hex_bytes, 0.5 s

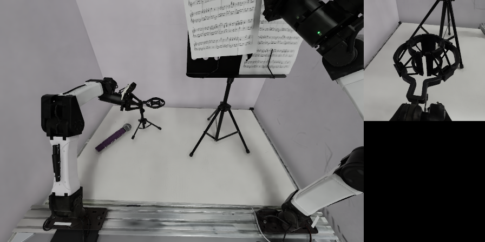R 202 -32 478, -48 -45 76, -87 11 -48, 9. L -212 448 642, 93 35 9, 10 -2 -99, 35. Camera 676, 1 66 76, 100 -2 0

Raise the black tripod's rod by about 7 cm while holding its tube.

8B5A8D9657687408C8FFF800800800800800800FFF
